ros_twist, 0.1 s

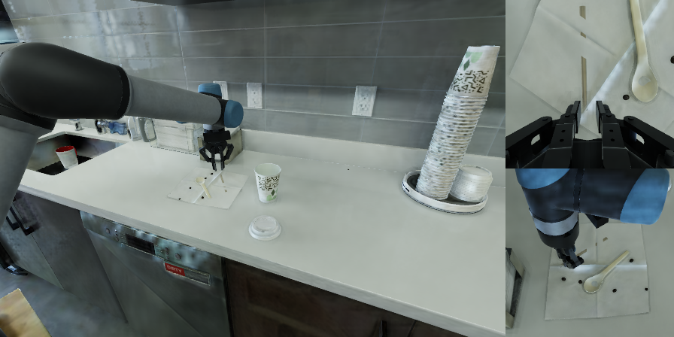R 743 16 49, 0 0 -100, -61 79 0, 20. Camera 12 -457 488, 81 36 -47, 39 -92 -3

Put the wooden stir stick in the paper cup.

twist: {linear: {x: 0.001, y: 0.001, z: -0.010}, angular: {x: 0.00, y: 0.00, z: 0.00}}
gripper: {position: 0.020}
